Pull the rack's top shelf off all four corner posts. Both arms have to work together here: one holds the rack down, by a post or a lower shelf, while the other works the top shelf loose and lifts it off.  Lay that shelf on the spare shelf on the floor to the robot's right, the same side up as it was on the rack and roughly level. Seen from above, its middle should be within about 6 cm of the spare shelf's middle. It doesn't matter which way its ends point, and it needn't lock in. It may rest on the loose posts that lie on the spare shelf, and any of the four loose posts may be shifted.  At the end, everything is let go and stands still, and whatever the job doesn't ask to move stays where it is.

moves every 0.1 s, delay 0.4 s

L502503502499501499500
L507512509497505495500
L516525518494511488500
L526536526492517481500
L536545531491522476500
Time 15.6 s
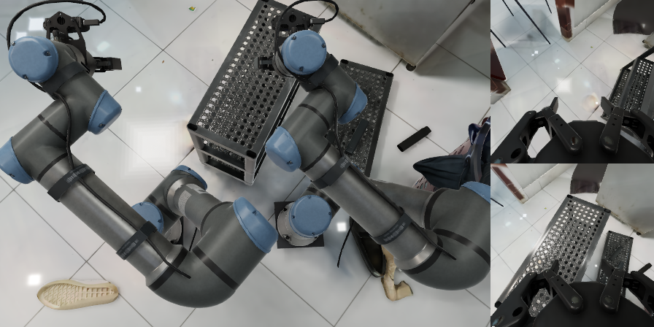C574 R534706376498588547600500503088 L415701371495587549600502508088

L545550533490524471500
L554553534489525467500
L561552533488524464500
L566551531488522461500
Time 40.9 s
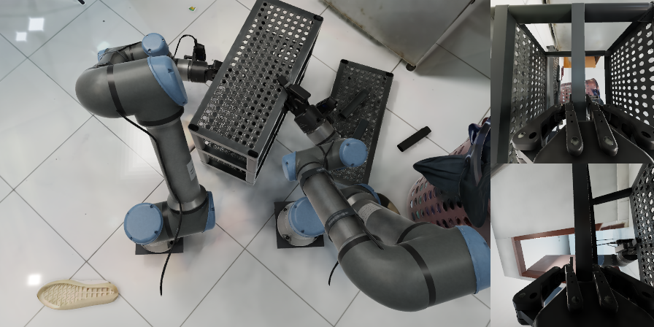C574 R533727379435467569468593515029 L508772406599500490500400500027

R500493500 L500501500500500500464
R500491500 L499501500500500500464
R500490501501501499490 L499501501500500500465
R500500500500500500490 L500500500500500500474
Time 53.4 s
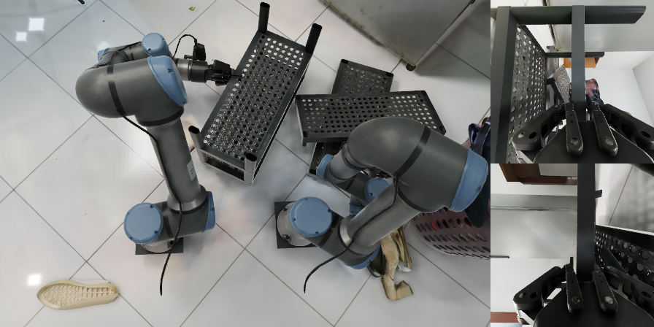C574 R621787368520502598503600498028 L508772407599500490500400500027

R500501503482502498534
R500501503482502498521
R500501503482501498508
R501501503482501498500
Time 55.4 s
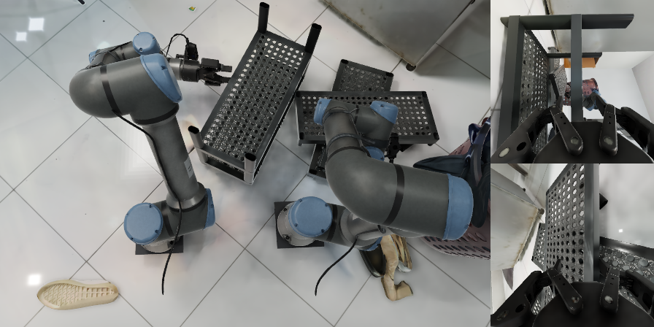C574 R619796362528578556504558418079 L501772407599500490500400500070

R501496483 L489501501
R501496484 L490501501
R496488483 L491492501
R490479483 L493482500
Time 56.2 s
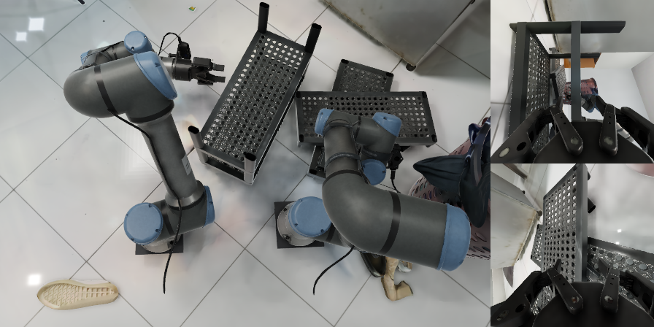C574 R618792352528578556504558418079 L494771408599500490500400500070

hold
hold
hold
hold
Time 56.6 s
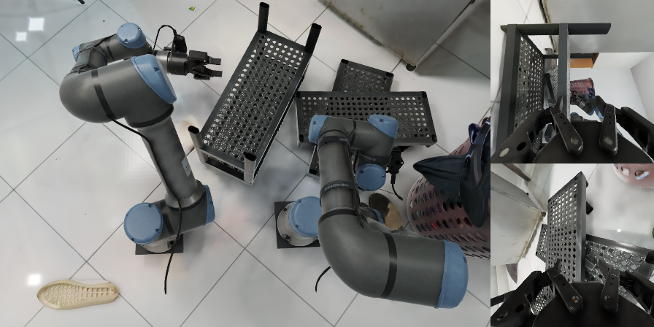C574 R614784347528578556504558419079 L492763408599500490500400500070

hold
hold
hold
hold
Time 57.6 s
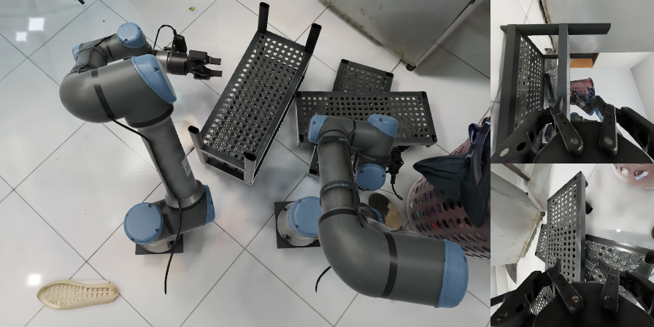C574 R614784347528578556504558418079 L492763408599500490500400500070

done
